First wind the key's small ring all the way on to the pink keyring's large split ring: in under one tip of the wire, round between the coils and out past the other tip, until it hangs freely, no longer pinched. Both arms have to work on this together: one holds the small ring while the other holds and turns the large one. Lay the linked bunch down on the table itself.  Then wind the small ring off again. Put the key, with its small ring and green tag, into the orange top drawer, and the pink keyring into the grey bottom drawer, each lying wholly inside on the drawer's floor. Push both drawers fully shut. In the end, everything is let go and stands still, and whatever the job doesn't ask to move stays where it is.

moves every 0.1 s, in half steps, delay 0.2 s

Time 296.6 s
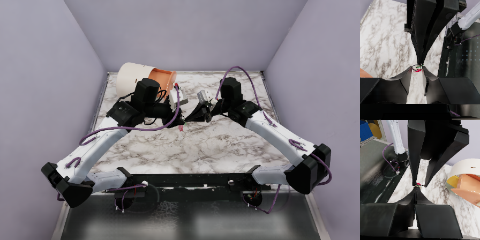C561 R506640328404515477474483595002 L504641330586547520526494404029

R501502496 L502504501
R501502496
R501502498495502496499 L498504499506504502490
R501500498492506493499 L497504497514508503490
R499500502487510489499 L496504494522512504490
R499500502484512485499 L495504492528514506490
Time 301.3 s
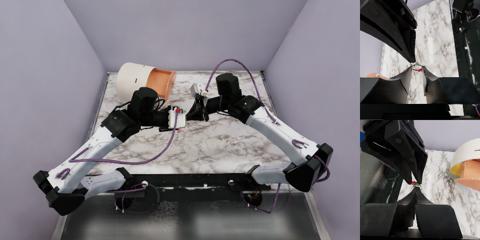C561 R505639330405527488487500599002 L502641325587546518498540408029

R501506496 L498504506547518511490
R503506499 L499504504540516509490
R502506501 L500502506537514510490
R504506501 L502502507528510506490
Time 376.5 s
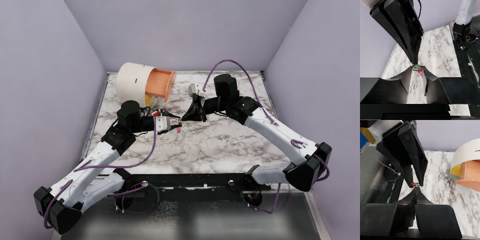C561 R503639329404527488488501599002 L501641326597515519513537408030

L495506502455490528490
L496502499454490525490
L499500491464496516490
L501500485476500508490
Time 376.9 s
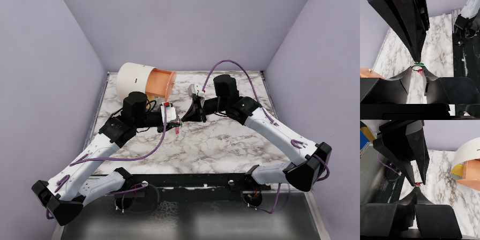C561 R503639329405528488488502599002 L500642328591534524516524404030

L502500484483502500490
L504496484488504498490
R501496503 L505492487489504496490
R501496503 L505492487491504496490
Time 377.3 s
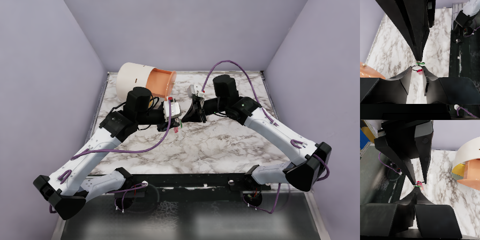C561 R503640328405528487488503599002 L499643328588542523518517403030

L505492487491504496490
L506492489493506497490
R501496503 L505492491495506496490
R501496503 L507494494
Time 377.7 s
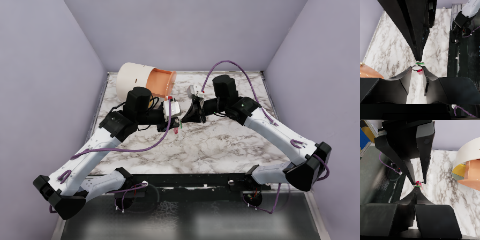C561 R502640328405528487487503599002 L499643327588542523519513403030

R501498503 L505494498
L504494500
L503496503
L502496505
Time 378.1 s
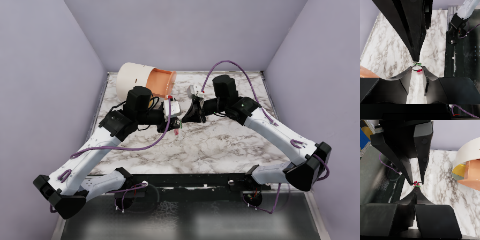C561 R502640328405528487487503599002 L500642326589542519516510402030

L502496505
L502496505
L502496505
L502496505
L500496504
L500498504
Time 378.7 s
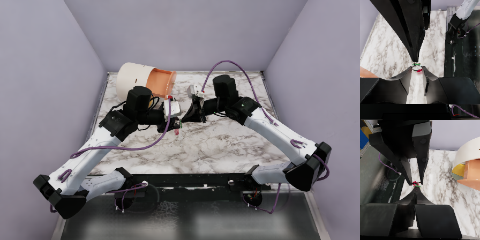C561 R502640328405528487488503599002 L500642326589542519516510402030

hold
hold
hold
hold
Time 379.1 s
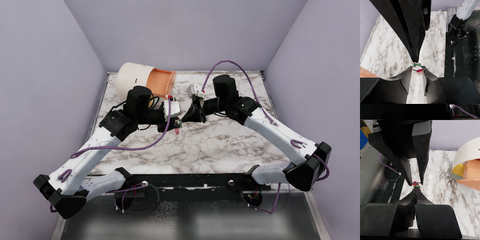C561 R502639328405528488488503599002 L500642326589541519516511402030

hold
L499502502488494498490
L499502502474486495490
L499502504462482492490
L497502503452478490490
L497502503449476489490
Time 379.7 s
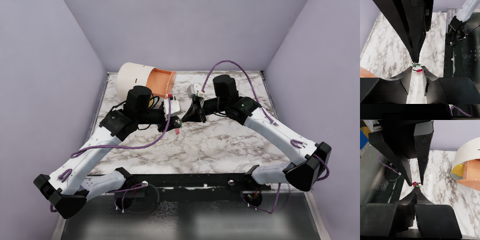C561 R502639328405528488488502599002 L500642326589541520518507402030

L498502499447476488490
L500502496445478488490
L499500497445478488490
L499500497443480487490
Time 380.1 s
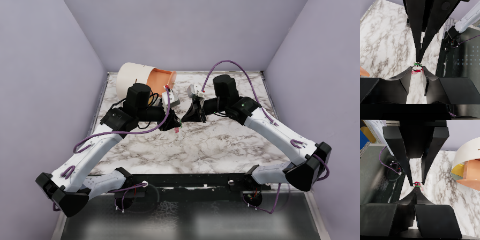C561 R502639328405528488488502599002 L500642328589541521529486405030

L499500497443480487490
L500500496443480487490
L500500494443480487490
L498500493443480487490
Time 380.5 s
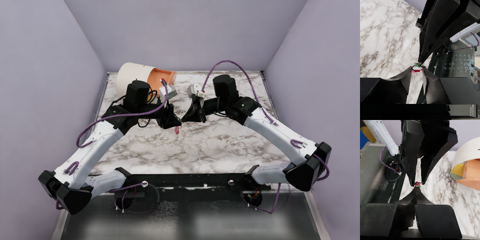C561 R502639329405528488488502599002 L500642329589541521537463415030

L498498493443480487490
L498500495451484483490
L500502494459486478490
L500504494465490474490
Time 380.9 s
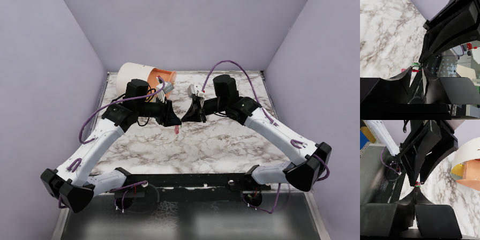C561 R503639328405528488488502599002 L500642329589541520543442431030

R500506500 L501510492468492473490
L501508492479494464490
L500508494491496456490
L502508494502498449490
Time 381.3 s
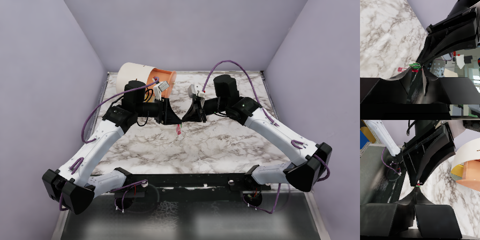C561 R503639328405527488488502599002 L500642329592533520538428443030

L505502498508500445490
L505488498507502458490
R497496503 L502484501506500472490
R497496503 L500484500503498486490
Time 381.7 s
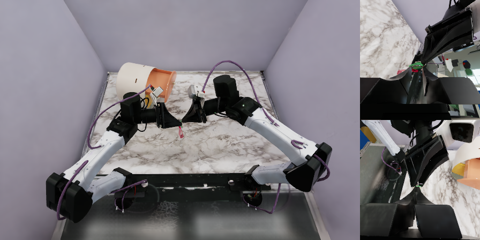C561 R503640328405528488488503599002 L500645329597513520522420444030

R497496503 L500492500501498492490
R497498503 L499504497
L499508497
L499508497
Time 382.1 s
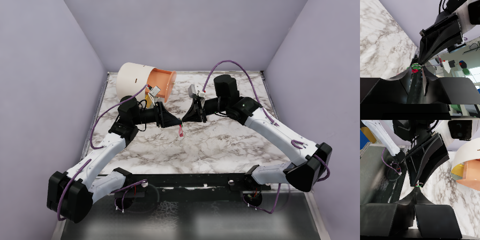C561 R503639328405527488488502599002 L500642329598504521516420441030

L499508497
L498508499
L498508499
L498506499
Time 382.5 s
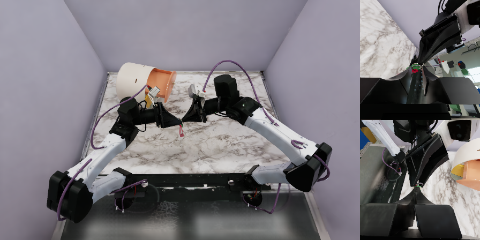C561 R503639328405527488488502599002 L500642329598502521514420442030

L499506497
L499504497
L499504497
L498504499
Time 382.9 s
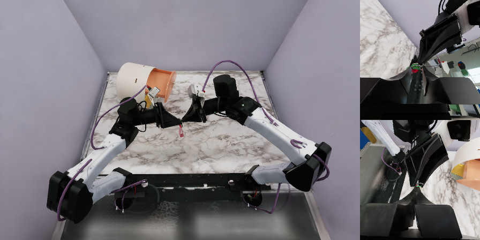C561 R503639328405527487488503599002 L500642329598503522515420442030

L500504500
L500504500
hold
hold
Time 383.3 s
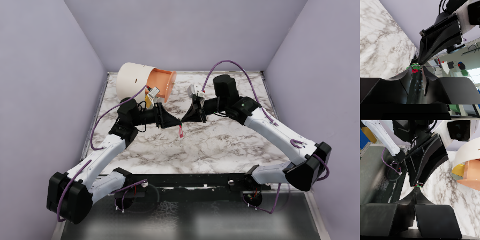C561 R503639329405528488488503599002 L500643329598503522515419443030

hold
hold
hold
L500500500502502501514
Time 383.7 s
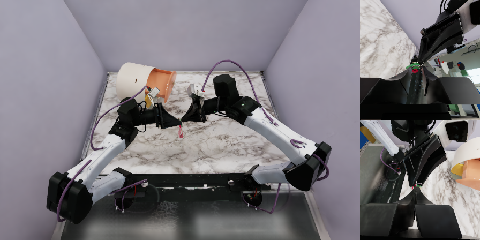C561 R503639329405528488489502599002 L500643329598504522516419444030

hold
hold
L502498501502500501489
L501498503502500501488
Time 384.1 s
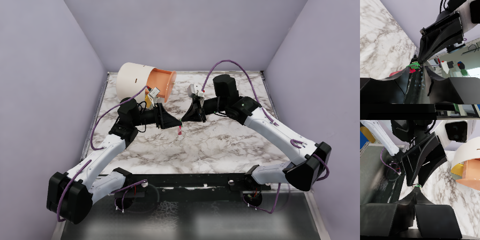C561 R503639329405528488489502599002 L500643329598504521515419443042

L501498503500500500491
L500496504
L501496503
L501496503
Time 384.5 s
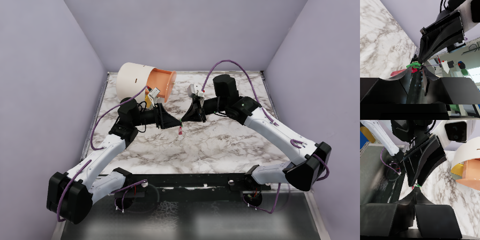C561 R503639329405528488489502599002 L500643329598504521516419443031

L499496502501500498509
L497494501501500498509
L494494498507500498515
L488494498514500497509
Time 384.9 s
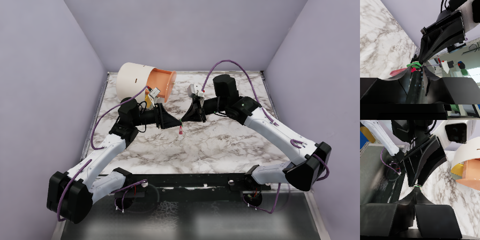C561 R503639329405528488489502599002 L500644329598504521516419443036

L484496496528498500514
L483496494540498500509
L487498489551498502506
L491502490555500502500
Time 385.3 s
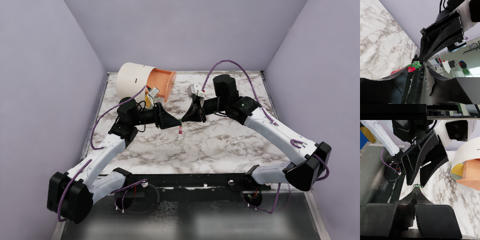C561 R503639329405528488488502599002 L499643329598503521516422439053

L494506493557498502500
L498508495559498503500
L498508493559496503500
L500504496561494502500
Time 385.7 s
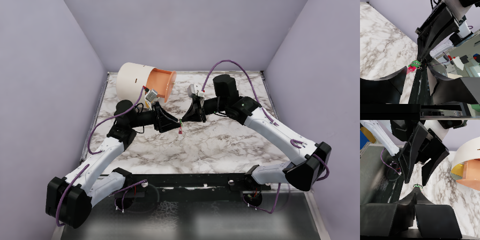C561 R503639329405528488488502599002 L498643328598499521516438423056

L500502494561494502500
L499504497559492501500
L498504499559490501500
L498504499559490501500
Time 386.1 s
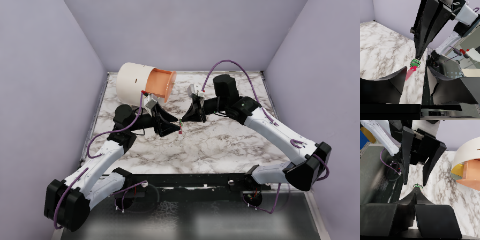C561 R503639329405528488488502599002 L498643327598495520516461409056

L500502500559488501500
L499502502559488501500
L499502502558486500500
L497504503558486500500
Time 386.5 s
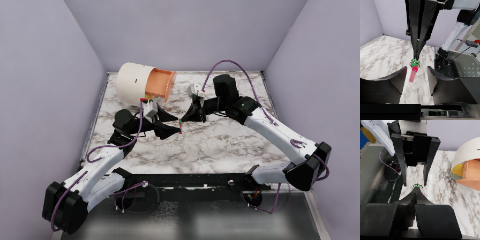C561 R503639329405528488488502599002 L499644326598491519518486403056

L497502503558484500500
L497502503558484499500
L497500503558482499500
L497500503556482498500
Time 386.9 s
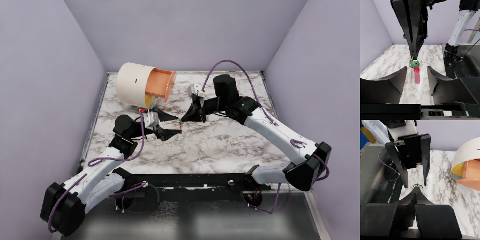C561 R503639329405528488488502599002 L499645325597487519521512403056

L496498505556482500500
L494498504556480500500
L493498506541484499500
L492500503527486497500
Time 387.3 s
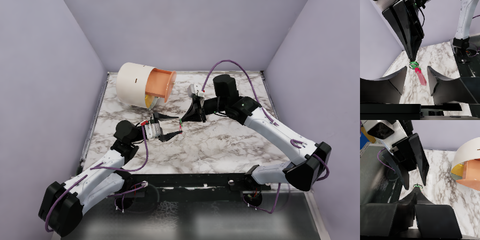C561 R503639329405528488488502599002 L500645325597483519524537410056

L492500505514490497500
L492504503507492498500
L494506504503492497500
L495508502501494498500
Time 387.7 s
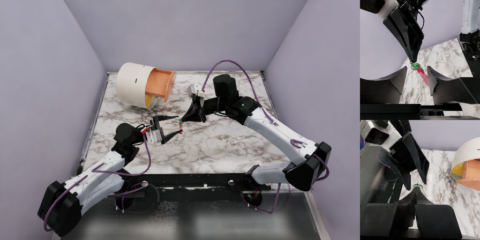C561 R503639329405528488488502599002 L500644325596480520527549417056

L495506502
L497502501
hold
hold
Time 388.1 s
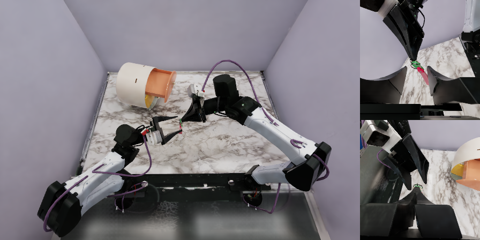C561 R503639329405528488488502599002 L499645325596480521529550418056

hold
hold
hold
L502502501500512500500
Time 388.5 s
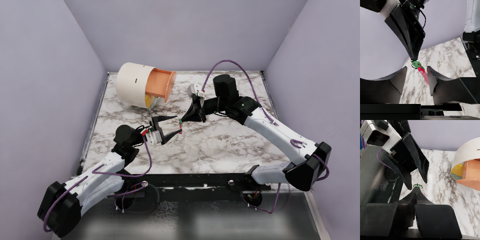C561 R503639329405528488488502599002 L499645326595479522530550419056

L501504503500522500500
L502506505497534501500
L503500503497540501500
L507490492500536500500
L512468481508528497500
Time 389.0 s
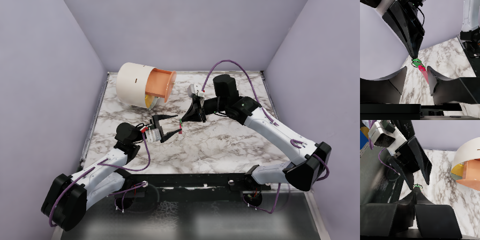C561 R503639329405528488488502599002 L499648328597480516524549416056

L510460480510518495490
L507466488508512497490
L505476498503506499483
L504480500501506498490
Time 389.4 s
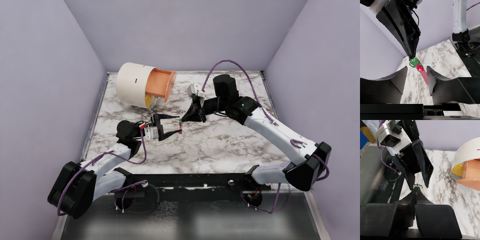C561 R503639329405528488488502599002 L500648327598480506516549414050

L504482501500506500493
L504482500
L504488501
L501498503
